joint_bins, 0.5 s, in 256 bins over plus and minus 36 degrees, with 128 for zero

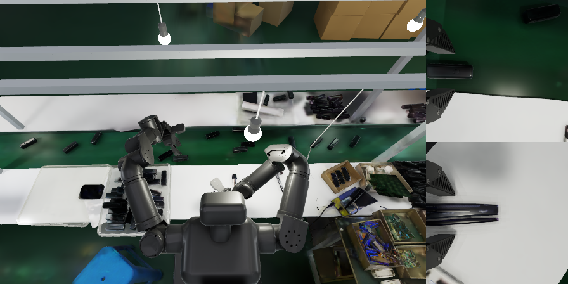R joints -107 -22 141 -135 -133 -3 -46, 268 -33 21, 20 17 -97, 65 -76 0, 59. L joints 60 158 16 -67 80 1 -52, 563 219 119, 2 -28 -96, -100 -9 0, 53. Camera -140 30 1341, 52 -1 -85, -2 -100 0

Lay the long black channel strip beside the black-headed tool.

129 129 128 129 129 127 128 34 128 128 128 128 128 128 128 127
